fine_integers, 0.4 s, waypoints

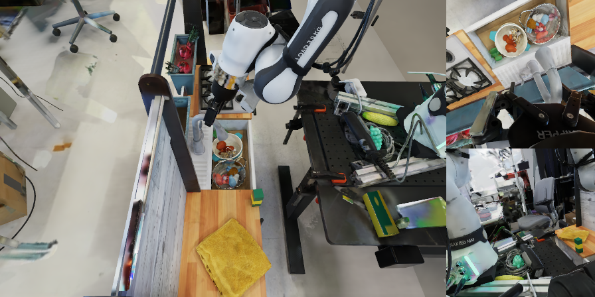R 648 -46 183, 27 0 -96, 34 94 10, 86. Camera 589 478 815, 3 -54 -84, -100 -5 0
64756,-4630,18338,5101,28233,773,8593

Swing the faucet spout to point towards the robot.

64523,-6063,18553,3621,28578,489,8595
